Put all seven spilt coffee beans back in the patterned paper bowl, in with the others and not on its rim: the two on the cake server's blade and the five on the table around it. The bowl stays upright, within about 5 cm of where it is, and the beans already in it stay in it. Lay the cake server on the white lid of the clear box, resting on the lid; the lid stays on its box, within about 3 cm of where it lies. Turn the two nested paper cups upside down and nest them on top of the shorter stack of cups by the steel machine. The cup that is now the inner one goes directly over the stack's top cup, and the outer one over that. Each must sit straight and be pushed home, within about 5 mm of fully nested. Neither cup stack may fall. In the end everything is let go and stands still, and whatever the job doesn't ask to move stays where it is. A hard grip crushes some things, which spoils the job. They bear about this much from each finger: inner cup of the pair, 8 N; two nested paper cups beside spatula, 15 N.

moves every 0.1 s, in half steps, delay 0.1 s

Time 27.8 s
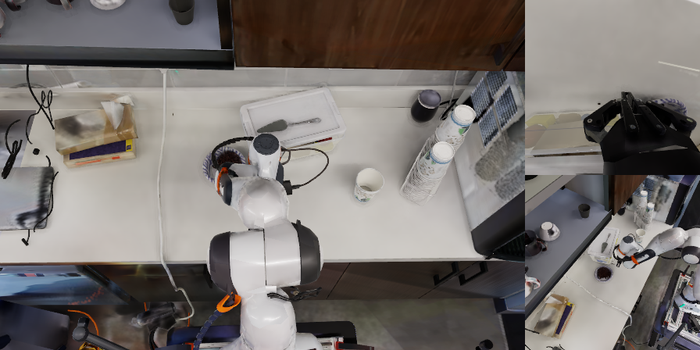C563 R491836412495598518402499479009e500705307

R340458526539482508491
R381484563536484509491
R415502592533486507491
R451524598525488505491
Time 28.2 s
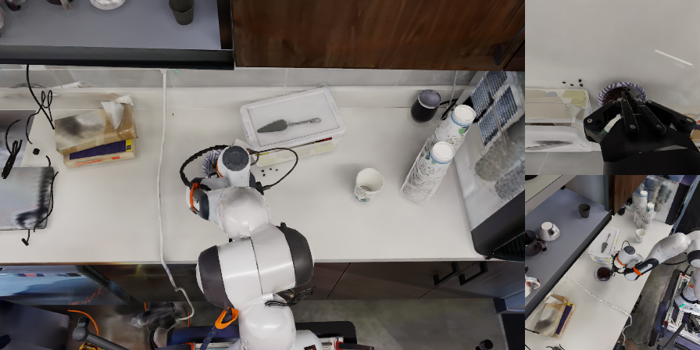C563 R468832417487593535405499469009e496705306

R469538598517492503491
R482536580511496501491
R486528565506498501491
R489510547
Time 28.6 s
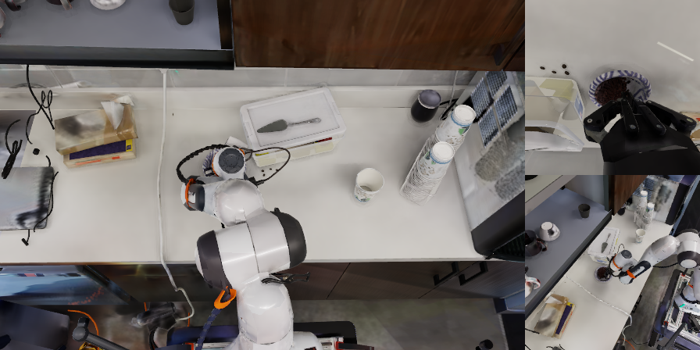C563 R464840426486591539406500467009e494711315

R492494534
R495482525
R496478519
R498478515
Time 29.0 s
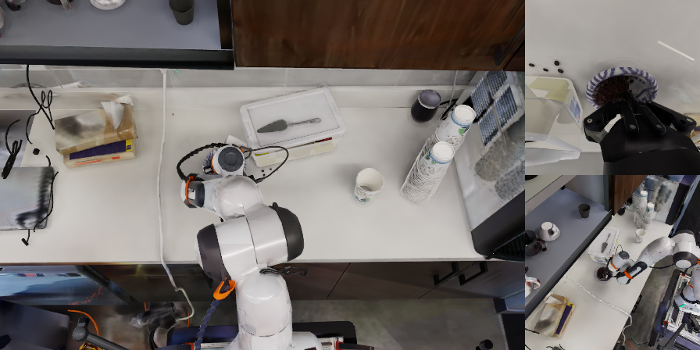C563 R463841428485591540406499466009e494714318

R499480511
R499486506
R500492500
R502496497
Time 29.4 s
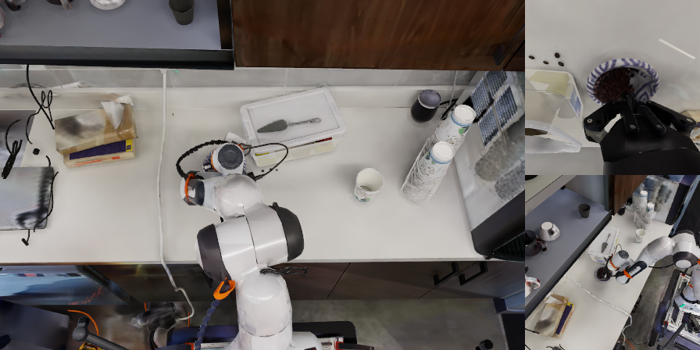C563 R463839431485590541406500466009e494714318

R501498494
R501498494
R501498494
R501498494
R501498494
R501498494
R501500494
R501500494
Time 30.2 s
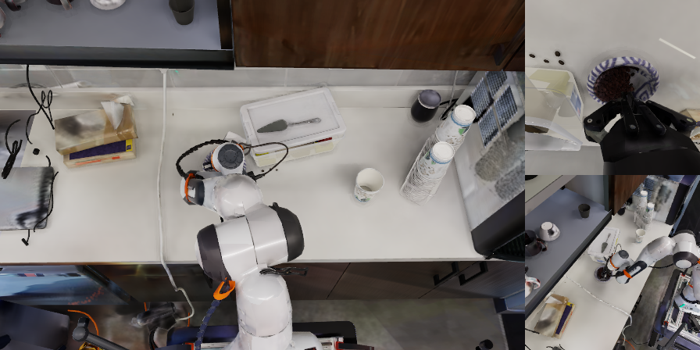C563 R463839431485590542406500466009e494714318

R501500494
R500500496
hold
hold
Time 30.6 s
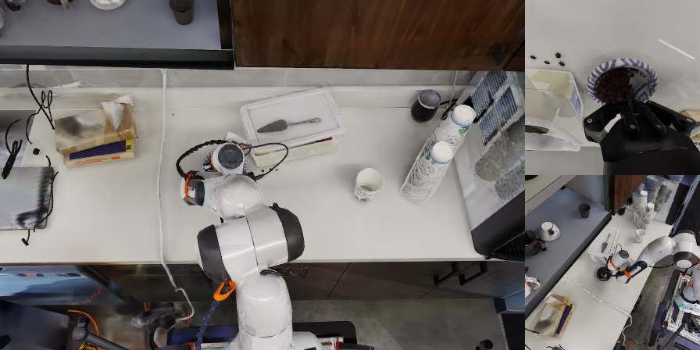C563 R463839430485590541406500466009e494713318

hold
hold
R500500500500500500514
R500496500500500500512
R510478483500500500512
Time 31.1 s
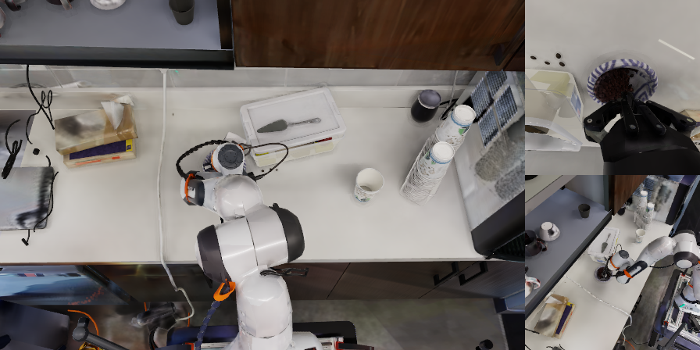C563 R463839430485590541406500466013e494713317

R518458464
R541448424500508500500
R558444390498514499500
R596458393498520499500
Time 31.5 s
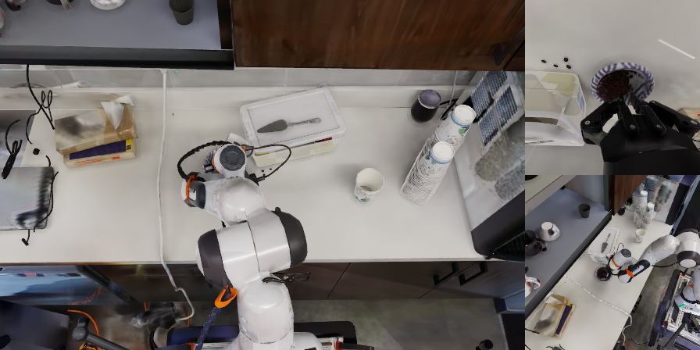C563 R467834424486590541405500468021e496709311

R625472410498526499500
R639492458500526500500
R642506501502524501500
R628520530503520499500
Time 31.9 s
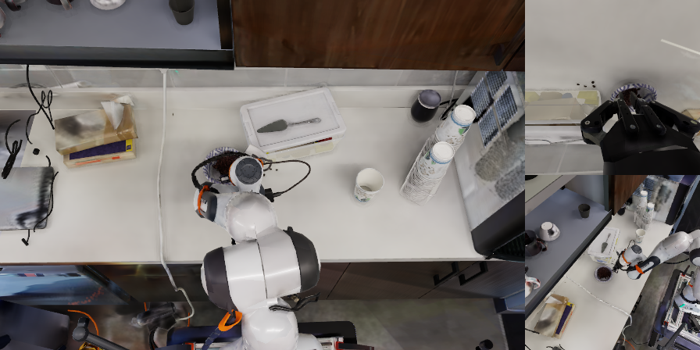C563 R486831414491591540402499479021e500703302

R609530546503516499500
R572548555503510499500
R542564563503506499500
R516570564
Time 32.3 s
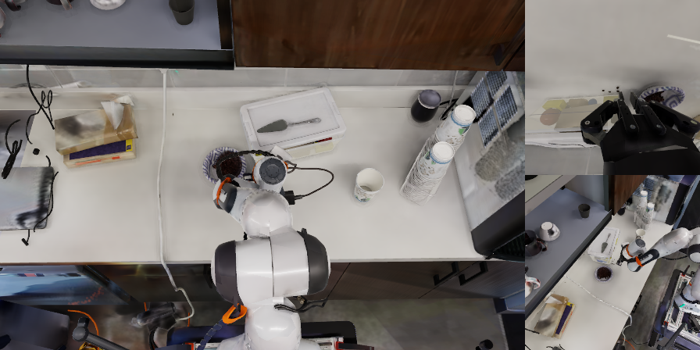C563 R501834416494592540401499486021e504704305

R504570562
R498558556505502499500
R497546549507502500500
R501530542507502500500
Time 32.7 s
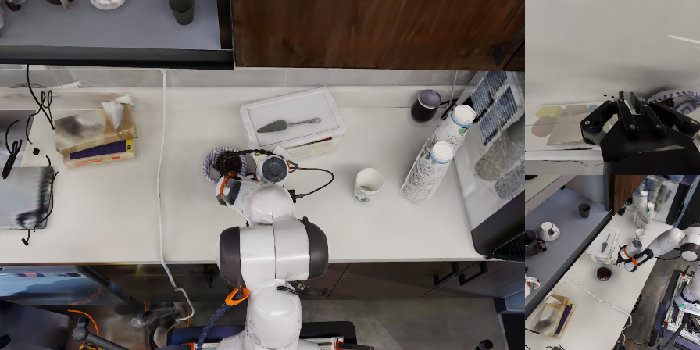C563 R501842420494592539401499486021e505708312

R501518538507502500500
R503512532507502500500
R504508530507502500500
R503508527505500499500
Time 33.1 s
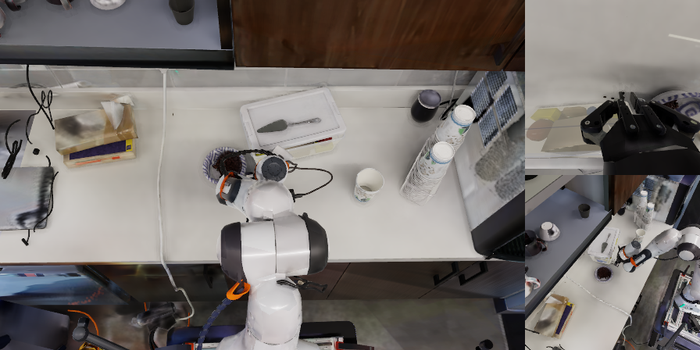C563 R500843421494592539401499487021e505710314

R503510527505500499500
R502510524
R502510517
R501508510
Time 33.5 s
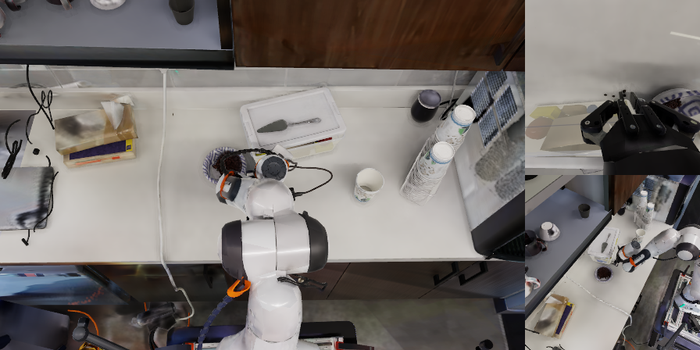C563 R501844424494591541401500487021e505711316

R500502504
hold
R499494497
R500494496
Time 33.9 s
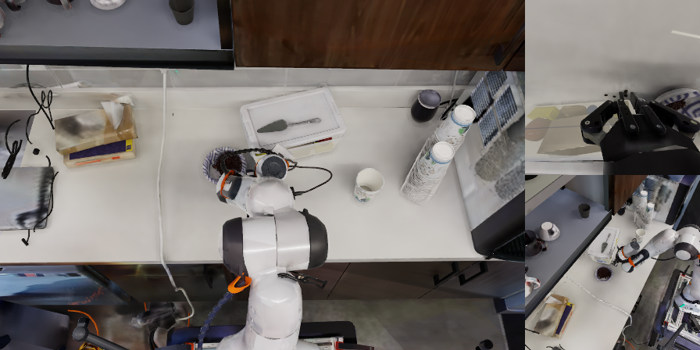C563 R501845425494591542401500487021e506712317

R500496496
R500496496
R500496496
R500496496
R500496496
R500496496
R500496496
R501496494
R501498494
R500500493
R500500493
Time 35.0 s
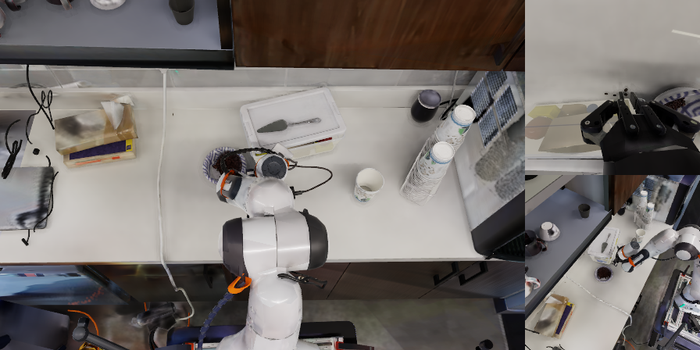C563 R501845425494591542401500487021e506712317

R499500495
R498500496
hold
hold
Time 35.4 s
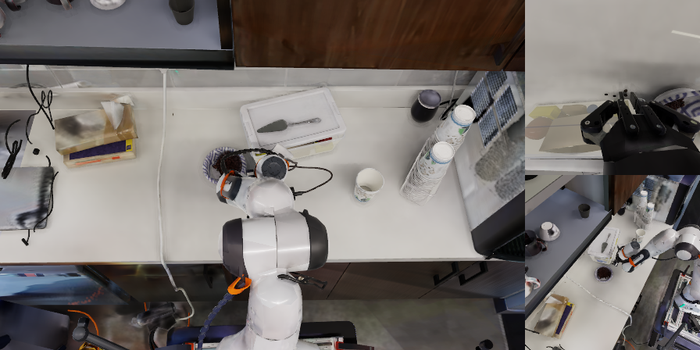C563 R501845425494591542401500487021e506712317

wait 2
R499506502
R499512506
R499516506
R500520509
R499522511
R500524512
R500522512
R501520514
R501516514
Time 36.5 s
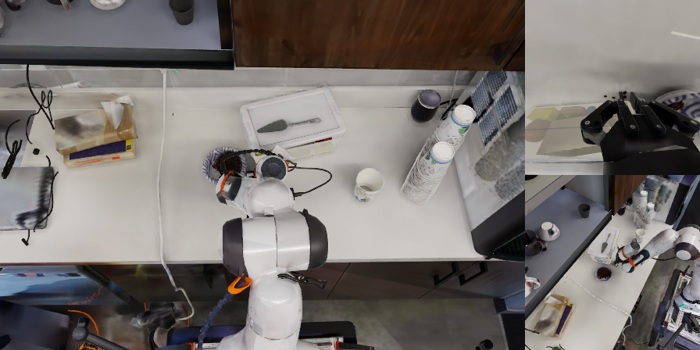C563 R501846424494591541401500487021e506712317

R501514514
R501514514
R501514514
R503514515
R503510515
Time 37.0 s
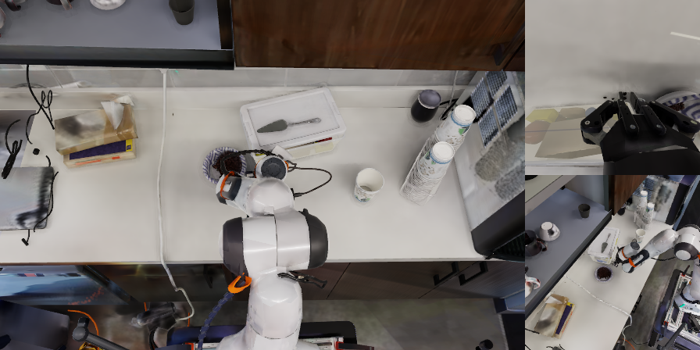C563 R500847424494591541401499487021e506713318

R502506513
R500502507
hold
hold
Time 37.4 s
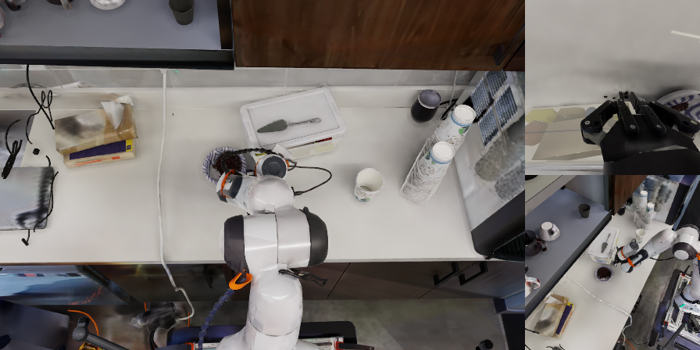C563 R501847426494591541401499487021e506714319

hold
hold
R500502496500500500479
R500502496500500500479
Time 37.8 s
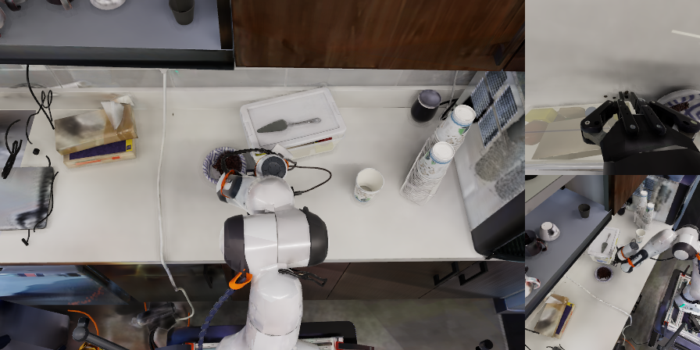C563 R501847426494591542401500487020e506714319

R500502496500500500482
R499502495500500500492
R499502495500500500493
R499502495498500499493
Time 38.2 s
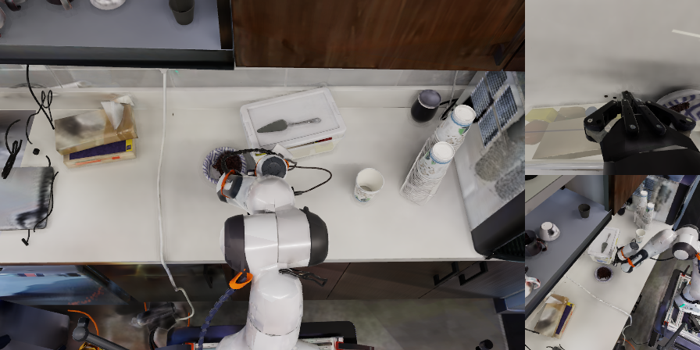C563 R501847426494590542401500487007e506714319

R499502495
R499502495
R499502495
R499502495
R499502495
R499502495
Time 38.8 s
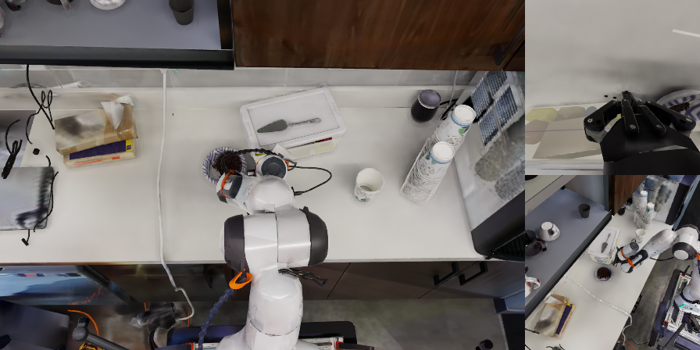C563 R501847426494590542401500487007e506713318

R499502495
R499502495
R499502495
R499502495
R499502495
R499502495
R501474482
R502446469
R474418448500496500493
R445390432499492502493
R398388421499488502493
R364398415499484502493
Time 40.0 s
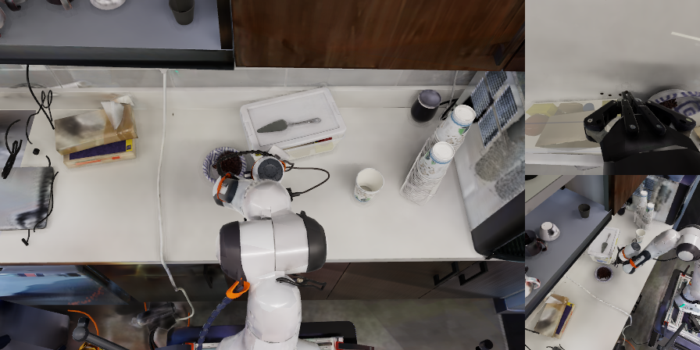C563 R496842422494590542401501483007e504710314

R351426447501480503493
R351452482501478503493
R391480534499482502493
R422500575499486502493
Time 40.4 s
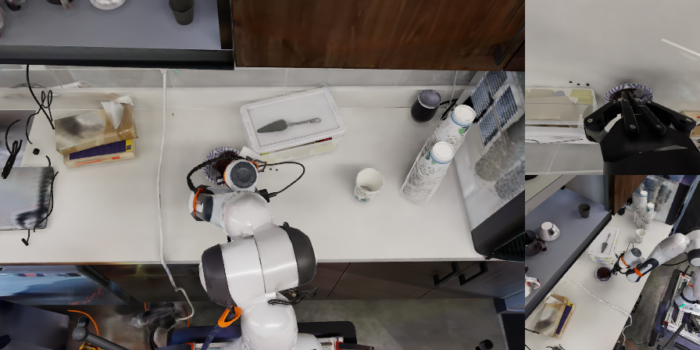C563 R473833415488590542404501471007e498705305

R454520593499492502493
R468536597
R477540577
R481534561
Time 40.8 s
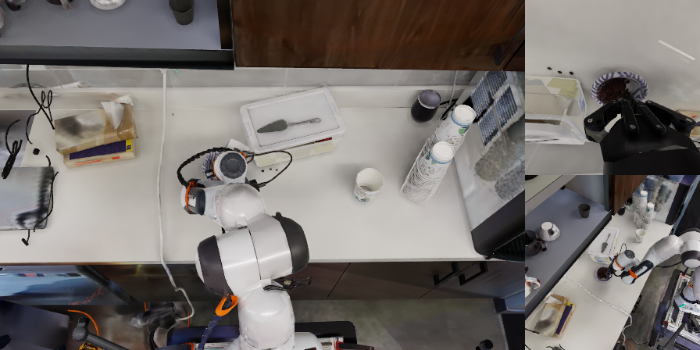C563 R465836423485590541406500466007e495708311

R489514544
R492496534
R496486528
R496480523
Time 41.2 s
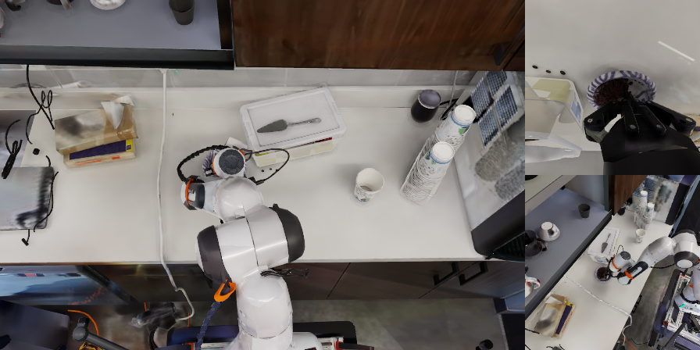C563 R464841427485590540406500466007e494713317

R498480520
R498482520
R498484515
R500490509
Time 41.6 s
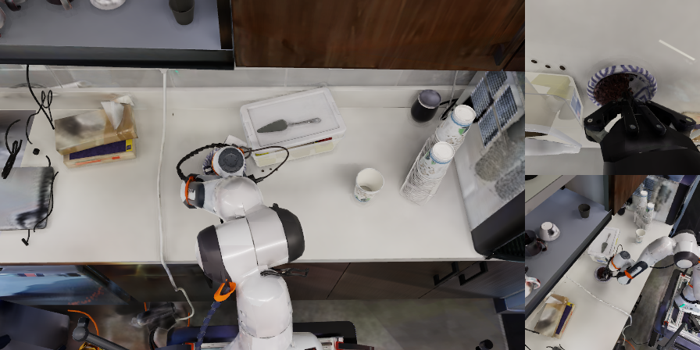C563 R463839429485590542406501465007e494713317

R502496504
hold
R502502497
hold
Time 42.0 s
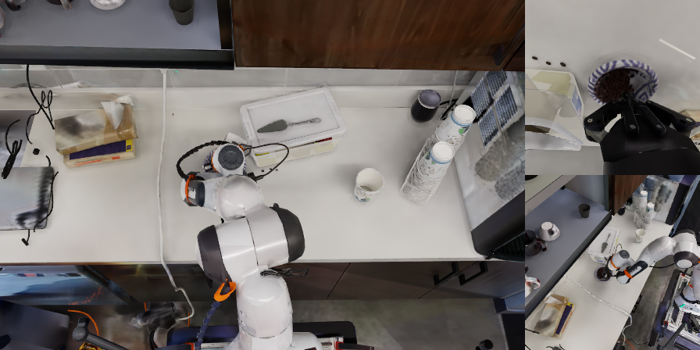C563 R464839430485590541406500466007e494713317

hold
hold
R499498497500500500514
R499496497500500500514
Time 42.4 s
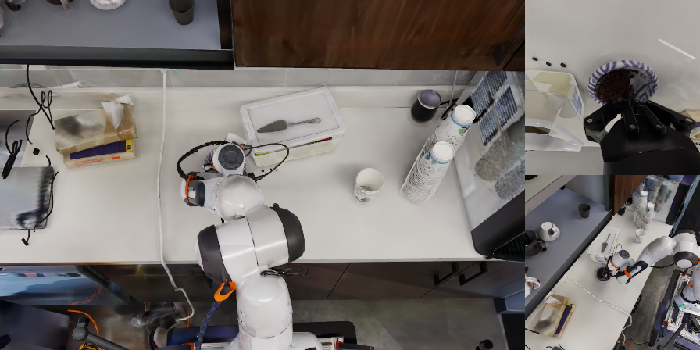C563 R464839430485590541406500466007e494713317

R510474478500498500514
R520454456
R540442422
R556438387502496501500
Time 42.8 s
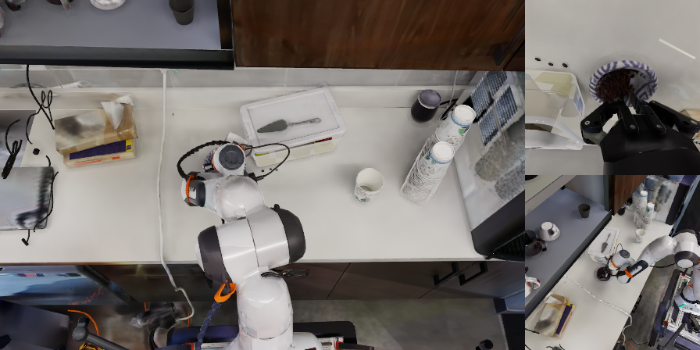C563 R465837429485590541406500467021e495711315

R579448386504494500500
R600460398504492500500
R630478445508492498500
R653494486509492496500
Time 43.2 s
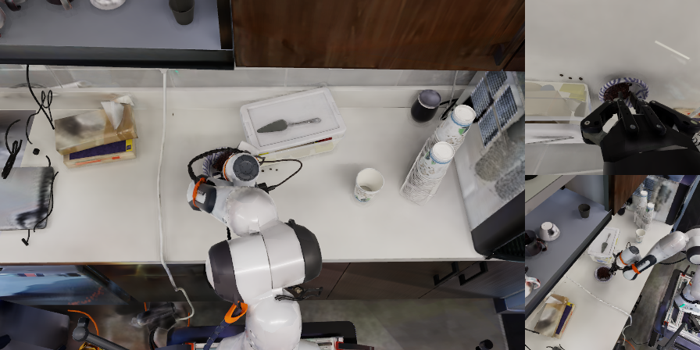C563 R476831416482589541406497466021e503705305

R663506517509494496500
R660514534506494497500
R638522544505492499500
R618524551506492501500
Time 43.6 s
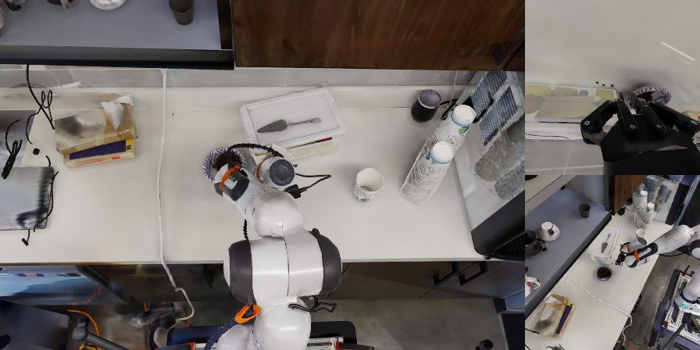C563 R499831417484589543406500465021e511704304

R579540555505494503500
R550556558505494503500
R516562553503494502500
R498564547503494502500
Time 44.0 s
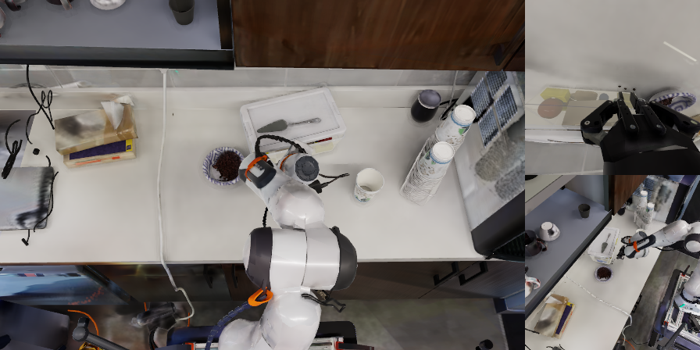C563 R513837424482588543407499463021e519709310

R496552539505496499500
R499540534506498497500
R501524526506498494500
R502514520506498494500
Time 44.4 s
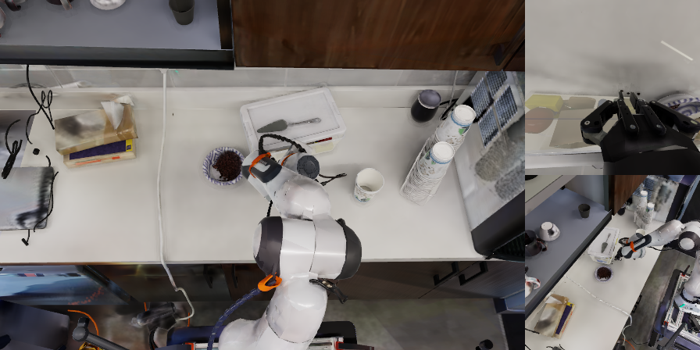C563 R511843427480588543407496463021e522714316

R505506515506498494500
R507502511506498494500
R508502509506498494500
R508502509506498494500
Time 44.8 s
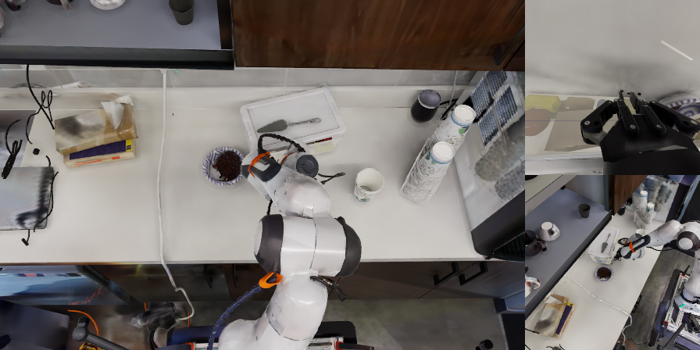C563 R511844428480588543407497463021e522715317

R508504507505498496500
R504504505
R501504503
hold
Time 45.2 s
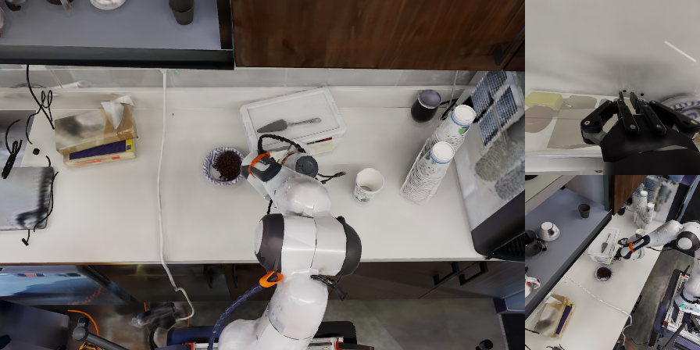C563 R512845429481588544408500462021e523715318

hold
R497496501
R497496501
R498496499
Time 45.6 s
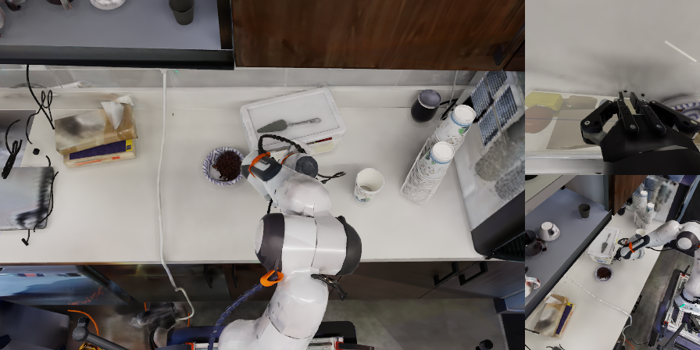C563 R512845430481587545408500462021e523716318

hold
hold
hold
hold
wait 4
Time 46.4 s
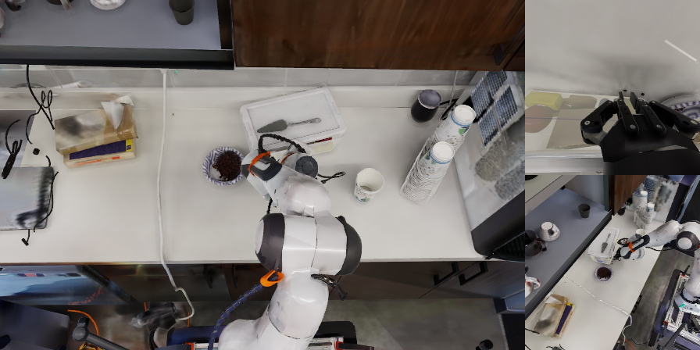C563 R512845430481587545408499462021e523716318

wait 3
R498506499
R497512501
R496514502
R495518504
R496520507
R496520507
R497518510
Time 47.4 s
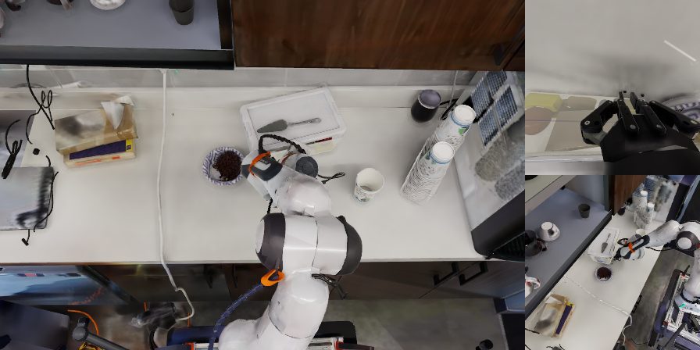C563 R512846429481588544408499462021e523716318

R499514511
R499510511
R498508512
R498508512
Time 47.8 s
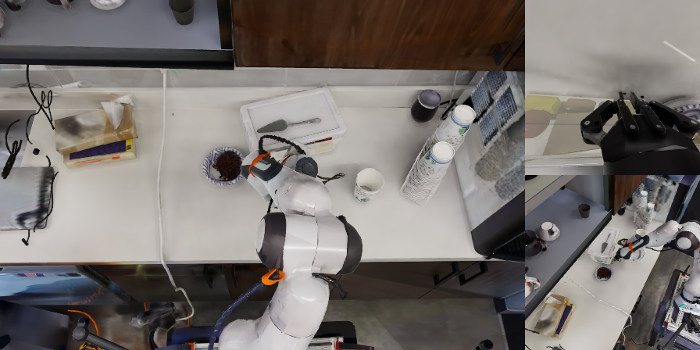C563 R512846429481588544408499462021e523716319

R499508511
R500508509
R501506505
R502502504
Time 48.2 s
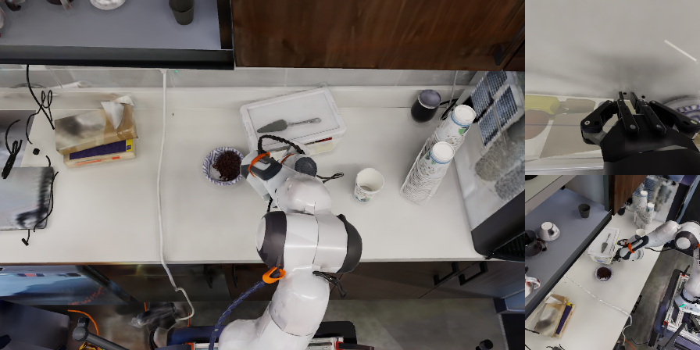C563 R511847431481587545407499462021e523717320

hold
hold
R502502497
R502502497
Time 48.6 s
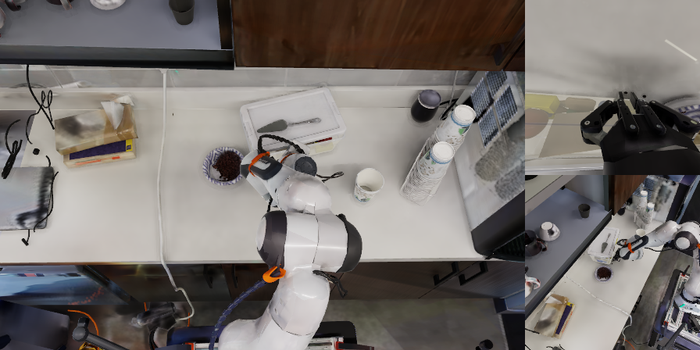C563 R511847431481587545408500462021e524718320

R502502497498500499479
R502502497498500499479
R500502496498500499481
R494502494497500501492
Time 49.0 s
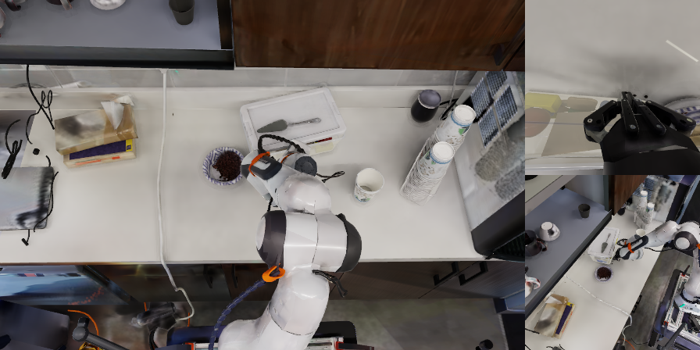C563 R512847431482587545408501461008e523718320

R495502493499500502493
R495502493499502502493
R495502493
R495502493
R495502493
R495502493
R495502493
R495502493
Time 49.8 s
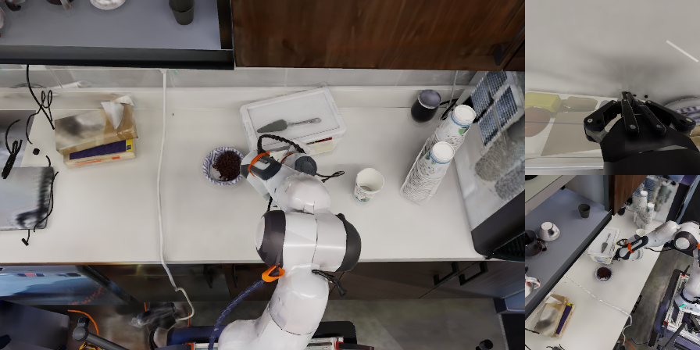C563 R512847432482587545408501462007e523718320

R495502493
R497502494
R497502494
R499502495
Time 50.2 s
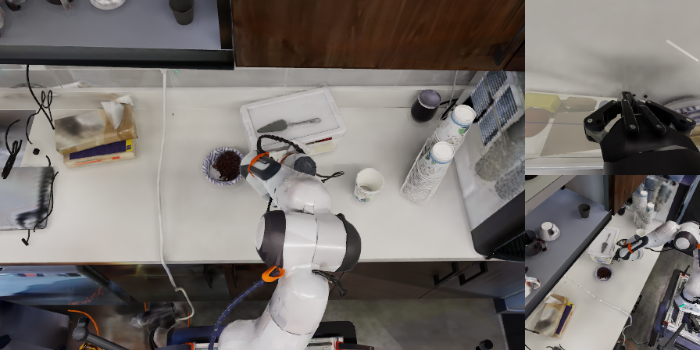C563 R512847431482587545408501462007e523718320

R499502495
R499502495
R504478481
R511452469
R488426452500504500493
R466398439503510502493
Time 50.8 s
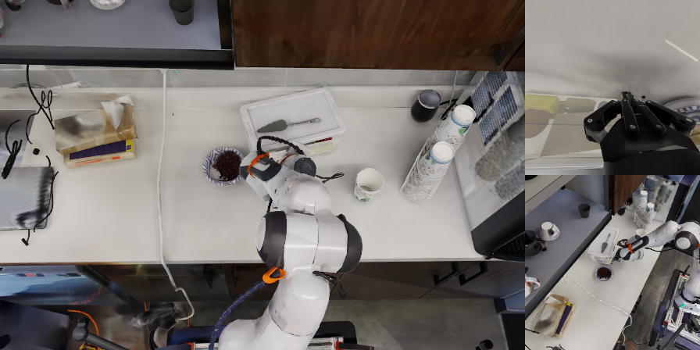C563 R511847429482587545407500462007e523716319

R416398438508516502493
R378408439512522500493
R360428443515526497493
R352442448515530497493
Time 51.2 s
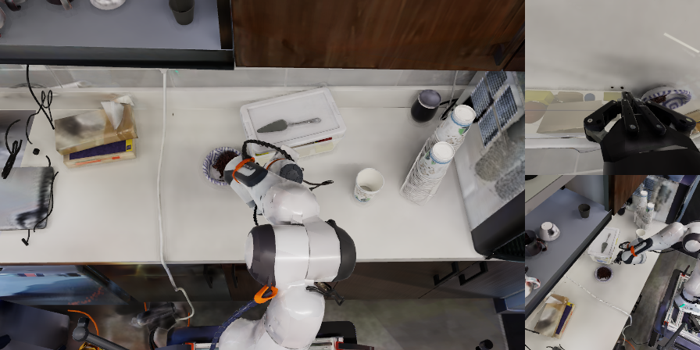C563 R495836421483585549404498471007e515709312

R363458477519534499493
R377466510522538499493
R409482554521538500493
R433502589521538500493
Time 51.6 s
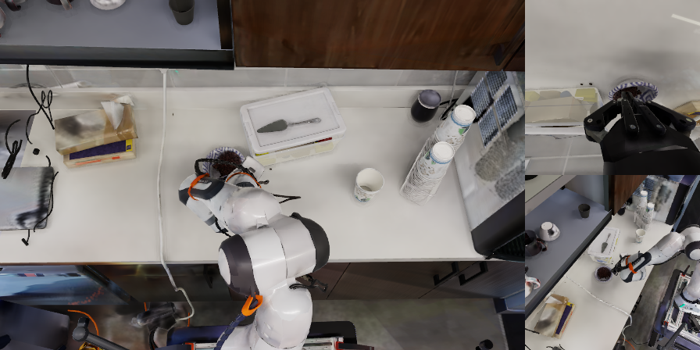C563 R473832416492581558401500487007e503709313

R460524602515528502493
R481542602512522500493e451574582
R498542584509516500493e460562562
R502530568507510500493
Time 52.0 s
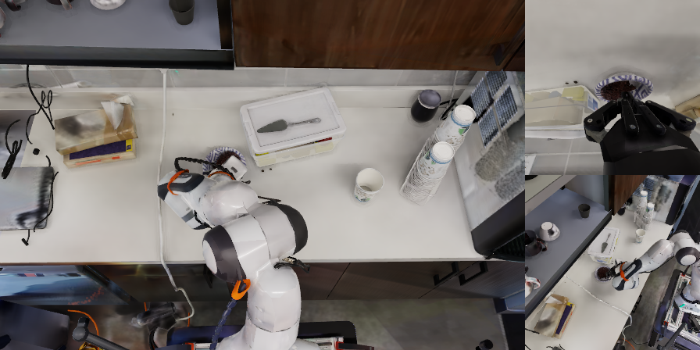C563 R467838424498579561400499498007e496716321

R500506553508506498493
R499488543510504499493
R499478538510502499493
R498476536510502499493
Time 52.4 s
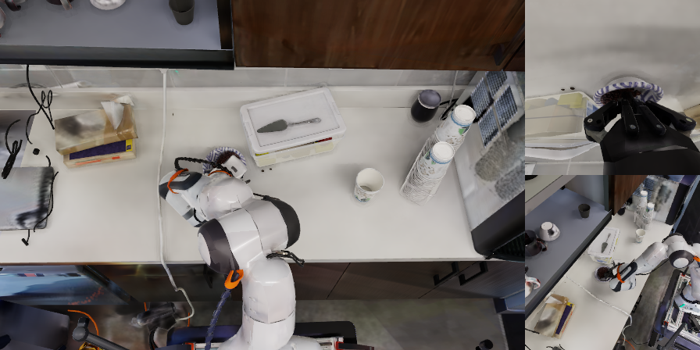C563 R467842426499579561400499500007e493720325

R500478532508502498493
R500478532508502498493
R499482527505500499493
R499490518
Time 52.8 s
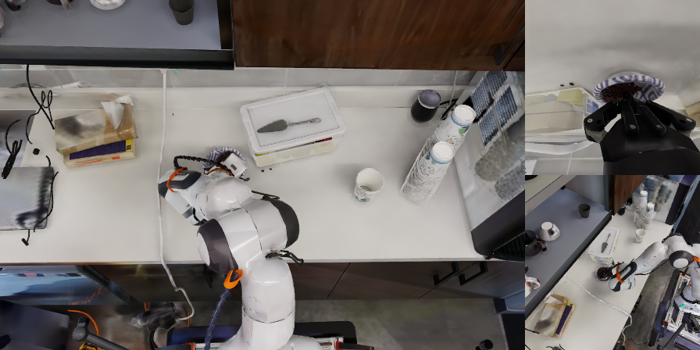C563 R467839430500577564400500500007e493720325

R500498509
hold
hold
hold
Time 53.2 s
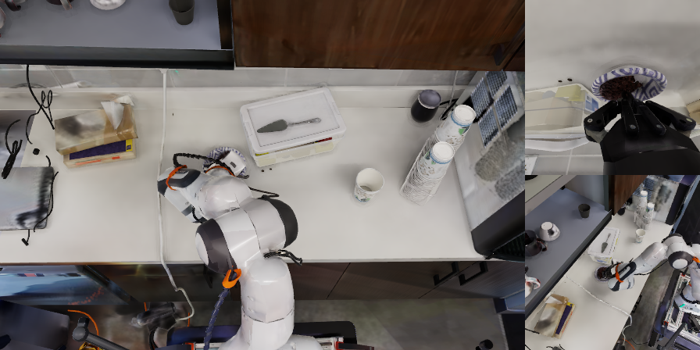C563 R467839431500577564400500501007e492721325

hold
hold
hold
hold
hold
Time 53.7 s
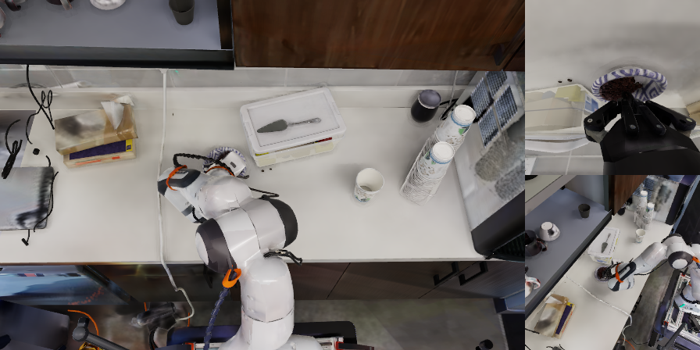C563 R467839431500577564400500500007e492721325

hold
hold
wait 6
R501494498500500500514
R500492500500500500514
